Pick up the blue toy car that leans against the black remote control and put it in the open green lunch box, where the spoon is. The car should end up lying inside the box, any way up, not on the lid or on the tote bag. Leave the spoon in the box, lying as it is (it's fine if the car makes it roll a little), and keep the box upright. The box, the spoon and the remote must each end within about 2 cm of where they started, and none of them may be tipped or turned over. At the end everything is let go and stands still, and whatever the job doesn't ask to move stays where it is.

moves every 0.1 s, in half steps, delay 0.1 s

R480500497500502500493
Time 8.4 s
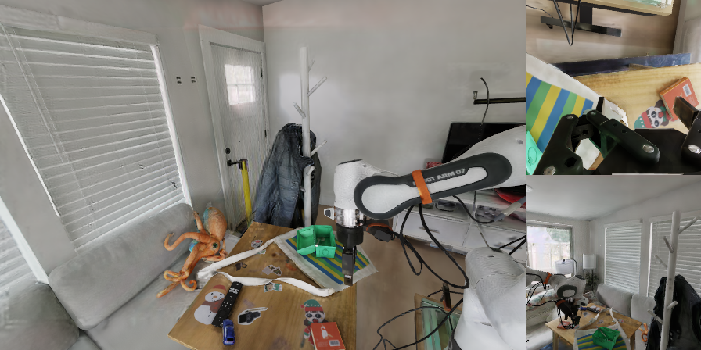C521 R557631371498596473457474413088e659535330

R459500494500506500493
R419498488498514501489
R381494485496520500494
R346492481491532499489
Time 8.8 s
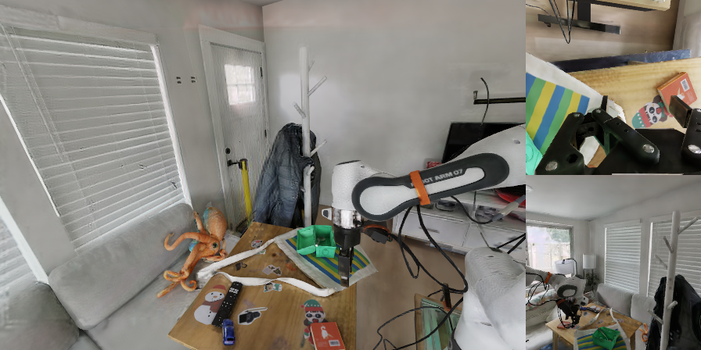C521 R553631370496596473455474415077e656534331

R322494481490540497493
R308496482489548498489
R302498484487554499493
R301498482484558497489
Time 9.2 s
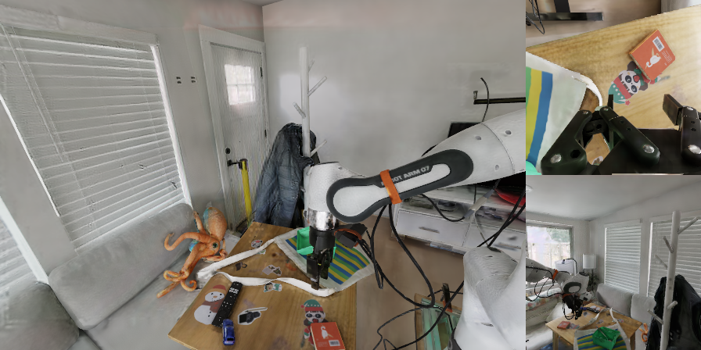C521 R530630366489595471439471426064e642531336

R301498482484560497493
R301502482485558499489
R300504479487558499493
R308514478487552499495
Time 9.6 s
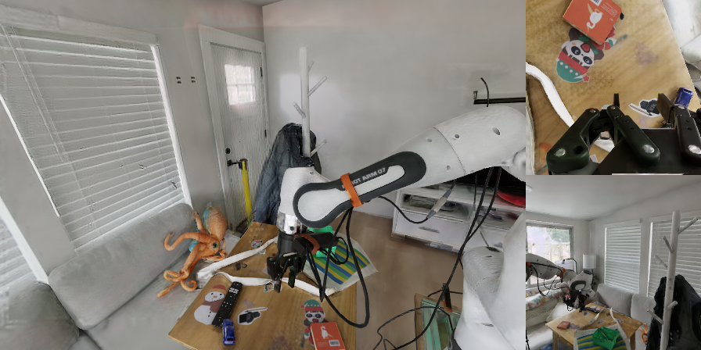C521 R504629363480593470421467448050e624531342

R316520475487546499500
R338528477489536500500
R357532478489530500500
R389532484492522501500
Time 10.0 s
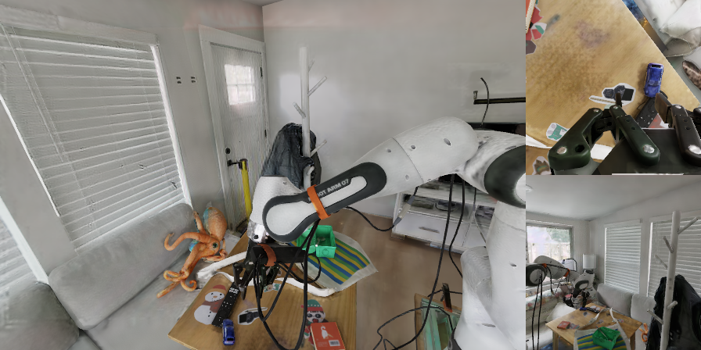C521 R481632359474592471412465468048e608535347

R414528487494516500500
R441516492496510501500
R463504497496506501500
R476496498
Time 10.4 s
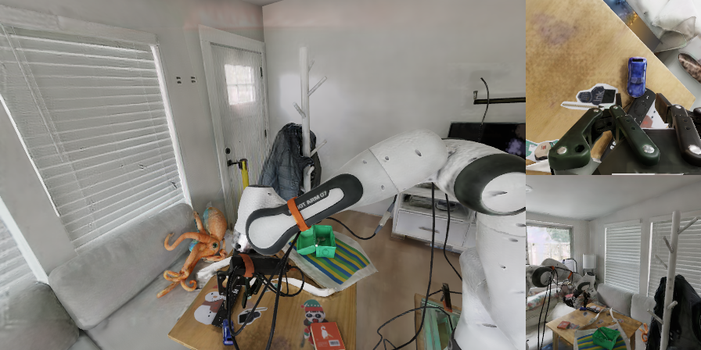C521 R471637358473592471410465474048e599538349

R482494498
R485494499
R487496499
R487498499
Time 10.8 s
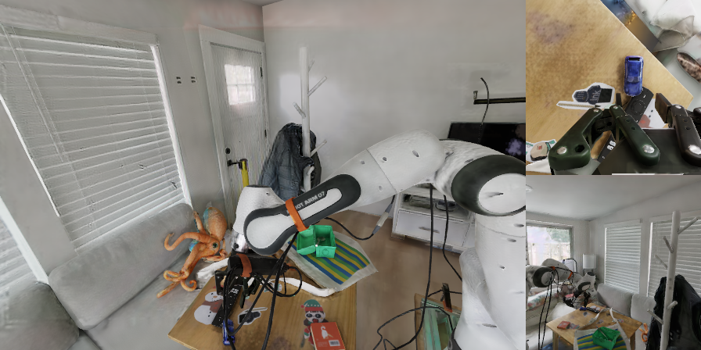C521 R469636358472592471410465475048e598539349

R490500497
R493502498
R497502497
hold
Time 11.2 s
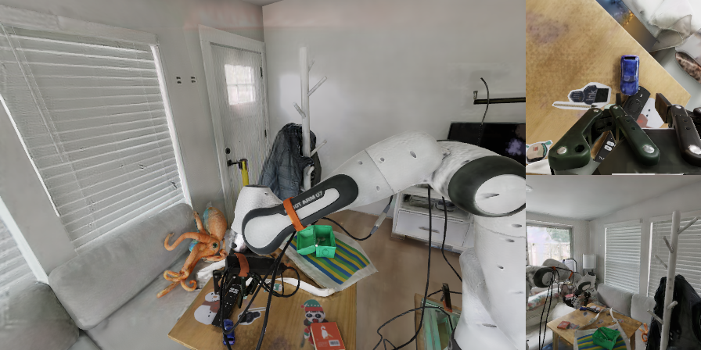C521 R468636358472591471410464476048e597539349

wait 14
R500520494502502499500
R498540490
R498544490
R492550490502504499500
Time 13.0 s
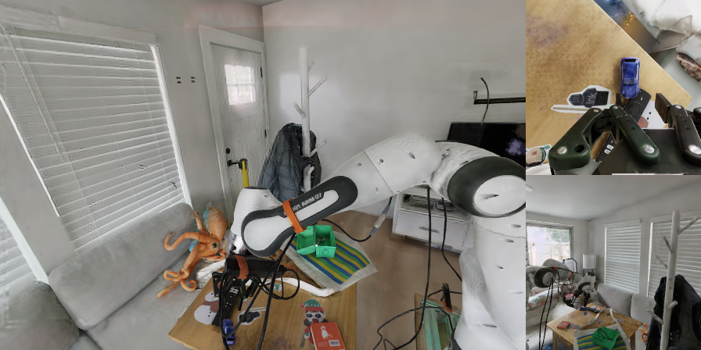C521 R468638356472591470410465476048e596540349

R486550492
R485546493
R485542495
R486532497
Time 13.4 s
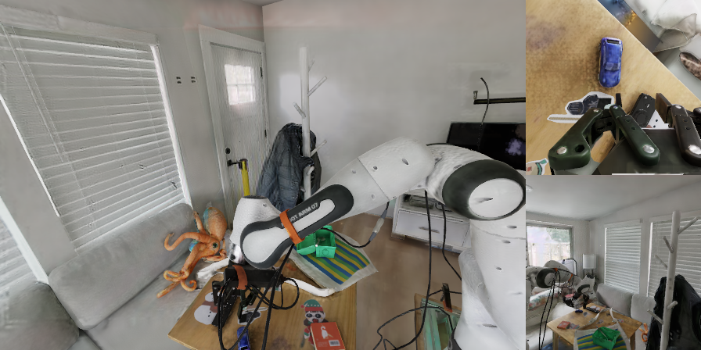C521 R467644354473592471409466477048e594541349

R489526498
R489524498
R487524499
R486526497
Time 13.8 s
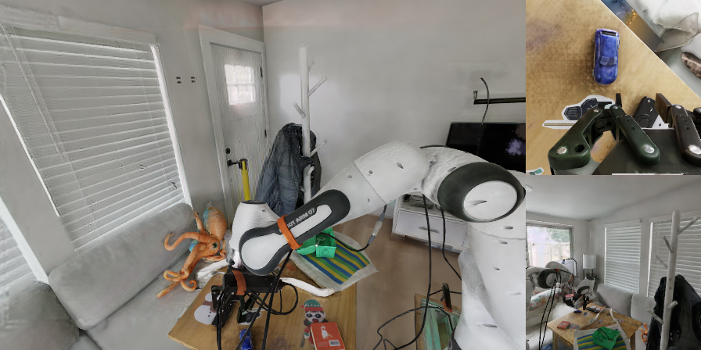C521 R467647354473592471409466477048e592542350

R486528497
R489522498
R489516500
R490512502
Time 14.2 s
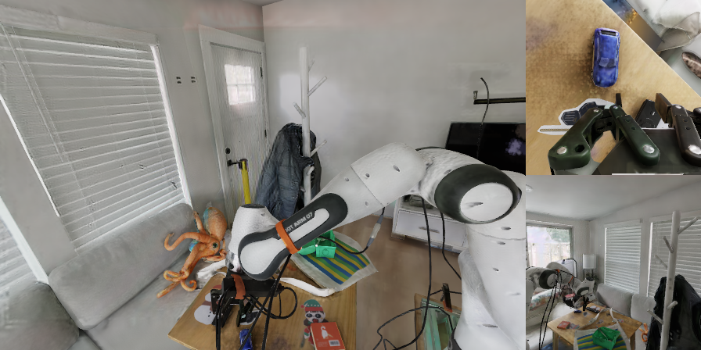C521 R466649353473592471409466477048e591543350

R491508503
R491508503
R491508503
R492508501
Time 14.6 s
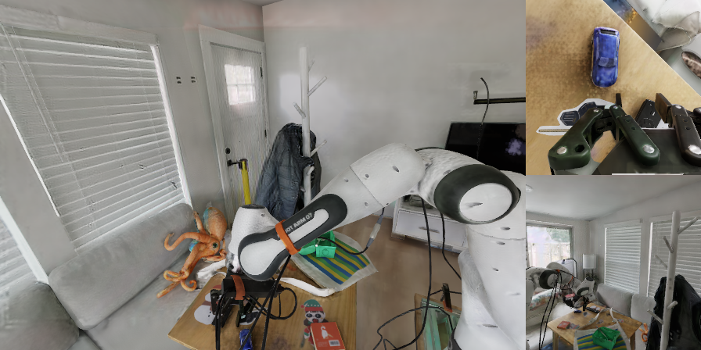C521 R466649353472592471409466477048e591543350

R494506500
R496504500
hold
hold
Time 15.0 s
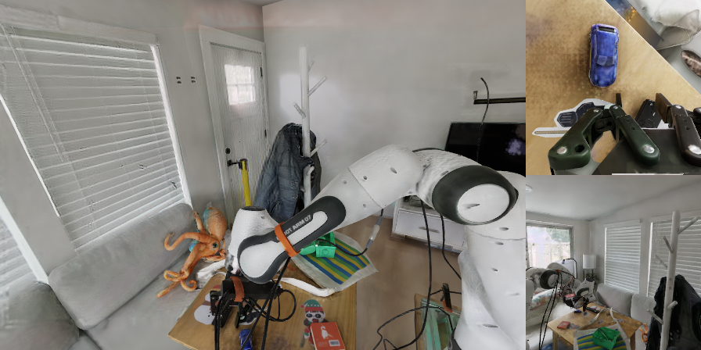C521 R465651353472592472409465478048e590543350

hold
R502478499500502496500
R504458500501502491500
R522438496504502477500
R545424494509502462500
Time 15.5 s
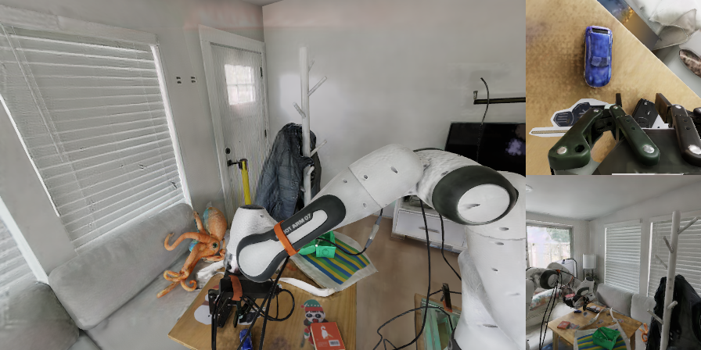C521 R464648353472592472409466479048e590543350

R571436491512504453500
R587452487515506448500
R581492489513504455500
R566522494511504462500
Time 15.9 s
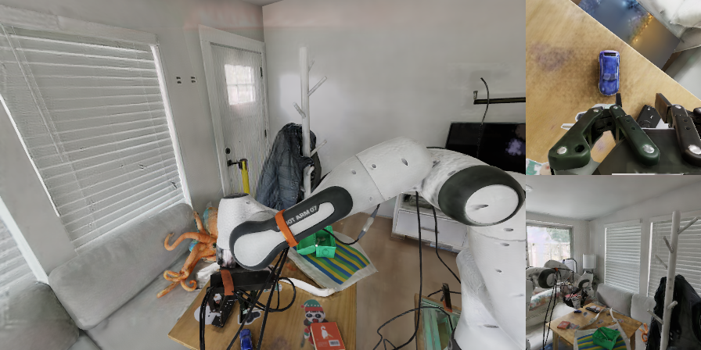C521 R471640349490596475403485479048e591543348

R549532501510502471500
R534538506508502480500
R522534509508502486500
R519528510507500489500
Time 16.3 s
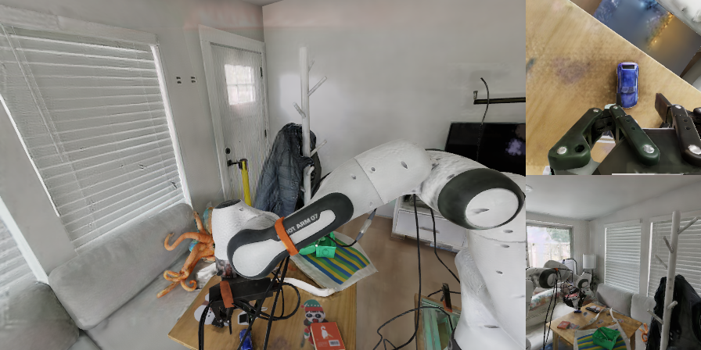C521 R476645346500597477402496480048e589543347

R518524513505500492500
R516514513506500493500
R514514514507500495500
R513514512507500495500
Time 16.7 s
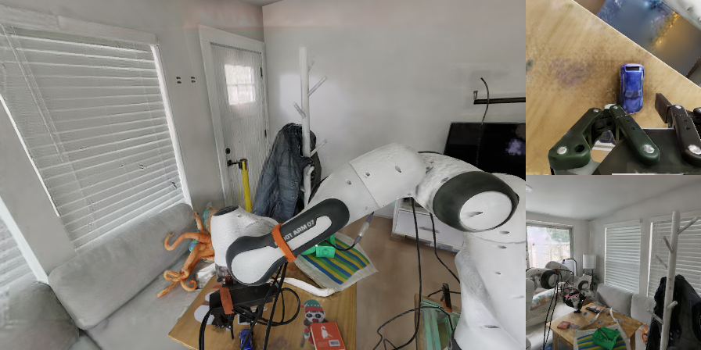C521 R477649346503597477402498480048e587544347

R512516510507500497500
R512520510507500497500
R511516513507500497500
R514510514507500497500
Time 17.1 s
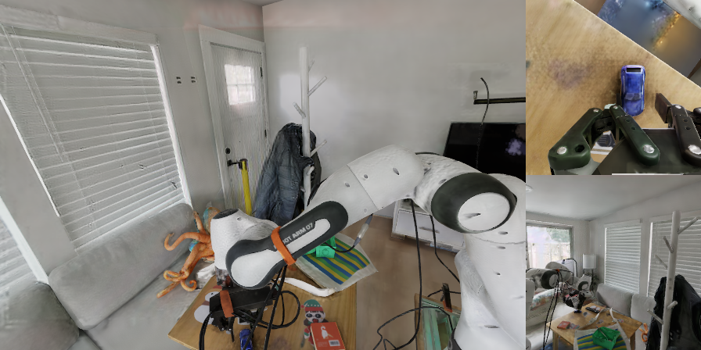C521 R477651345503597477402499480048e587545347

R512506515507500497500
R513502517506500498500
R513502517506500498500
R512502515506500498500
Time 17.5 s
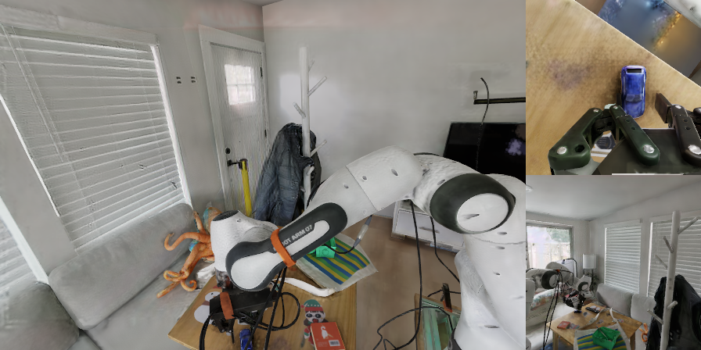C521 R477651345504597477402499480048e586545347

R511500513506500498500
R509500507
R508498504
R506496500
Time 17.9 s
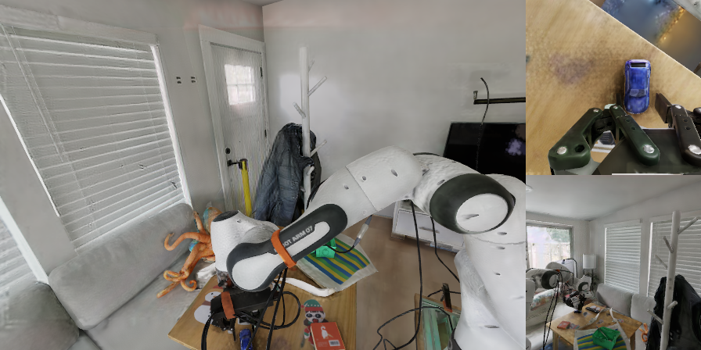C521 R478652347504598479402500480048e586545347

R506494500
R504494500
R504496500
hold
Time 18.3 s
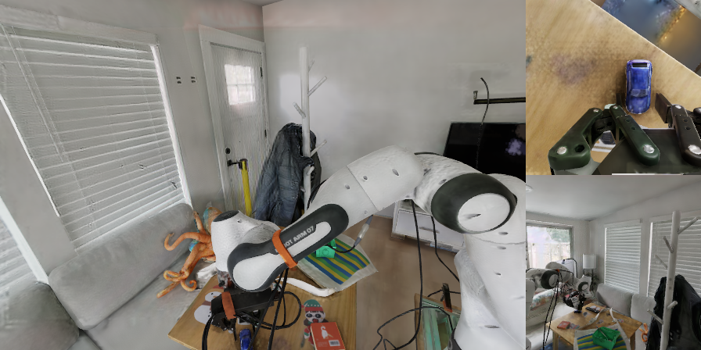C521 R478652347504598479402500480048e587545347

hold
hold
hold
hold
R497500499500500500460
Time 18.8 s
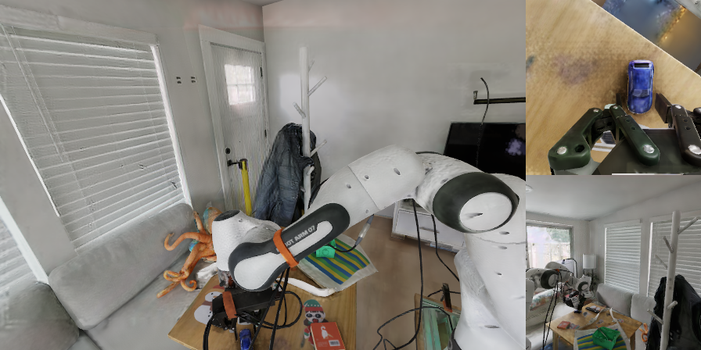C521 R479652347505598479402500480048e587545347

R497500499500500500460
R497500499500500500460
R497500499500500500466
R497500499500500500469
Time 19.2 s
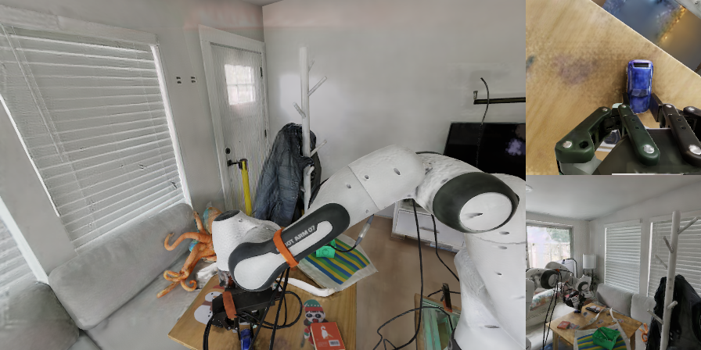C521 R479652347505598479402500480031e587545347

R497500499500500500469
R497500499500500500469
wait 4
R499480503
R500460506
R510424520502504499490
R525394533502506499490
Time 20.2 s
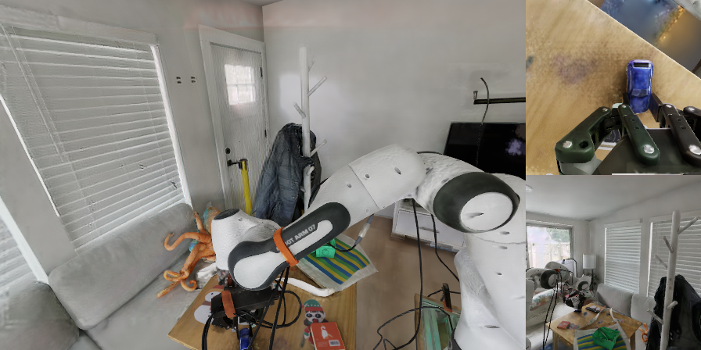C521 R478650347503598480402499481031e588544347

R555378561503510497490
R580374583505514496490
R605394604505518496490
R624416614505522496490
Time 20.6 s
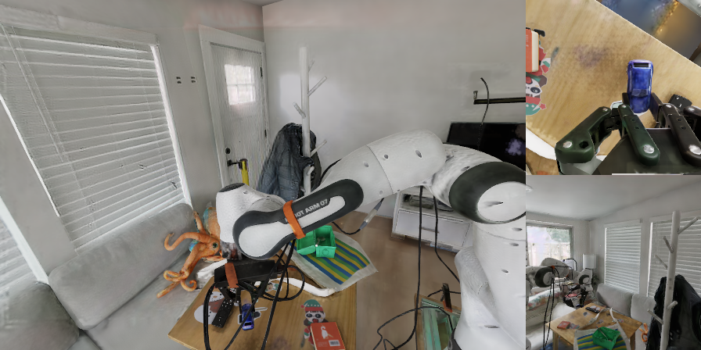C521 R482633356501598483401499486031e596540347

R638444617506524493490
R644460617506526493490
R643474613507528495490
R642480611507528495490
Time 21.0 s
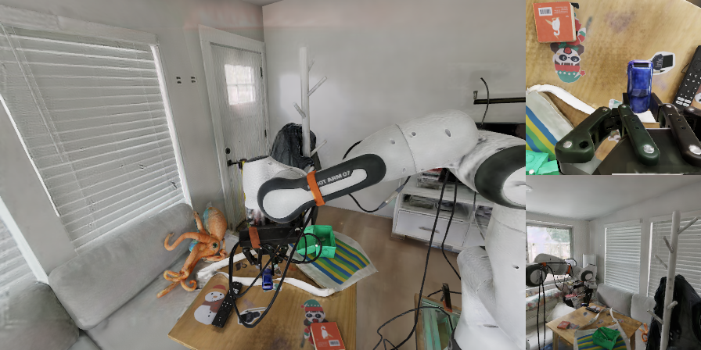C521 R498624376500599487400500499031e609534348

R642488611509528497490
R640492612509528497490
R636496612508528499490
R631500611508528499490
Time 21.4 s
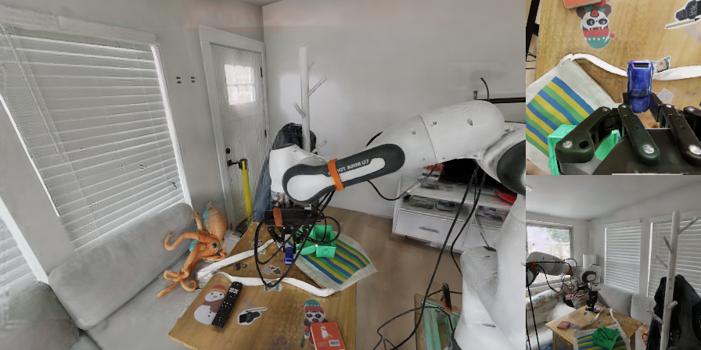C521 R517621396501600492401502514031e621531347

R628504614509526501490
R624508616509524501490
R616514610507520502490
R607518605507516502490
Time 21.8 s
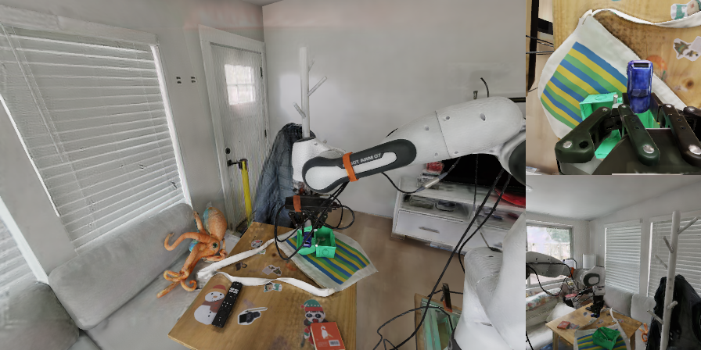C521 R536621415501600497404502529031e629531347

R591520590505510502490
R578522578505506502490
R559522555
R543522540
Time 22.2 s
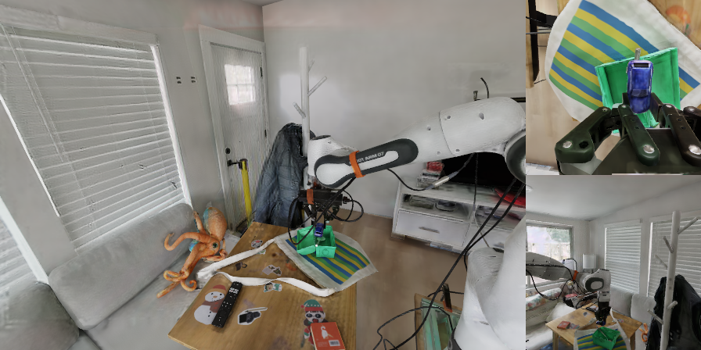C521 R550624430501600499407501537031e632531347

R525516521
R514510510
R506506504
R505506502
